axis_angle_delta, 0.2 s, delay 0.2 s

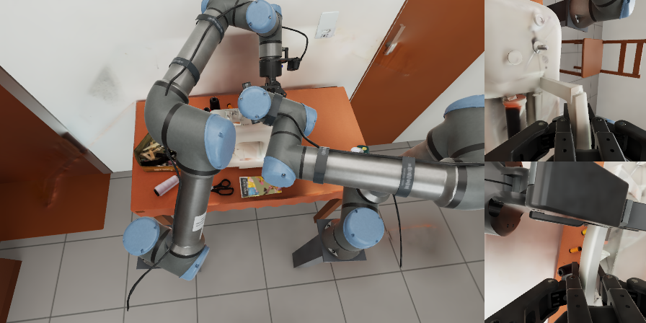R 417 -10 339, 64 -4 -77, -75 -23 -62, 20. L 386 -80 330, -74 -2 -68, -67 -7 73, 19. Camera -166 40 1037, 45 -2 -89, -4 -100 0

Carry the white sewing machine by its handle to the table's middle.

right position: 0.2 -0.1 -0.3; rotation: -0.98 -0.02 -0.20 0.9; gripper: 0.3
left position: 0.1 0.2 -0.1; rotation: 0.64 0.29 -0.71 0.1; gripper: 0.3
